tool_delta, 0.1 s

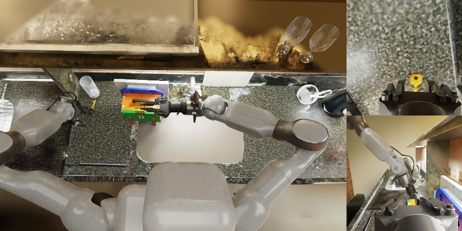R -119 938 370, -99 14 5, 5 1 100, 18. L -431 1188 449, 9 94 33, -96 0 28, 43. Camera 1217, 1 94 33, 100 -1 0

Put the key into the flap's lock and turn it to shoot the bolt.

R500500500500500500501 L501501507500500500500
